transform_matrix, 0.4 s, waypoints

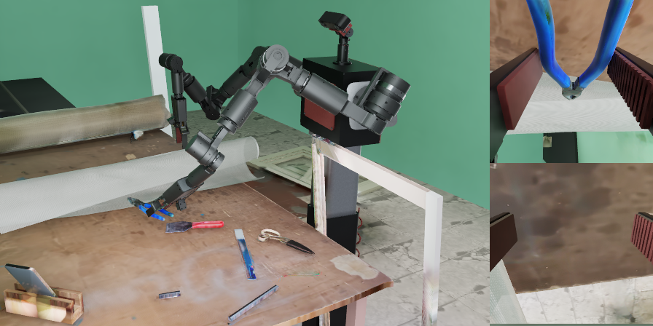R 428 -439 108, -4 -1 -100, 2 -100 1, 86. L 646 77 71, 39 -65 -65, 86 51 0, 55. Camera 940 1736 842, -32 -88 -34, -94 34 0
right matrix: 0.999 0.020 -0.037 0.428 0.020 -1.000 -0.015 -0.439 -0.037 0.014 -0.999 0.108; gripper: 0.086
left matrix: -0.332 0.858 0.391 0.646 0.559 0.513 -0.652 0.077 -0.760 0.002 -0.650 0.071; gripper: 0.055

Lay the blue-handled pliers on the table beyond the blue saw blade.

right matrix: 0.999 0.021 -0.040 0.427 0.020 -1.000 -0.015 -0.437 -0.040 0.014 -0.999 0.106
left matrix: -0.308 0.873 0.378 0.615 0.585 0.487 -0.648 0.229 -0.750 0.022 -0.661 0.060; gripper: 0.013
